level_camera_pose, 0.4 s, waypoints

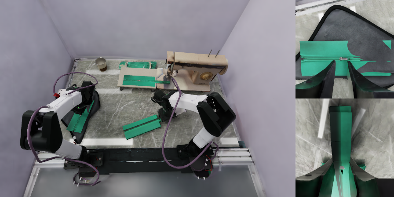R 112 840 351, 14 99 7, 36 2 -93, 24. L -400 767 368, -73 67 10, 19 6 98, 24. Camera 861, 2 86 51, 100 -2 0
R528710338514599507536502407024 L400692342427567510519506598024

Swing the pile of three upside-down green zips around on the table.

R528711336516599505533499406000
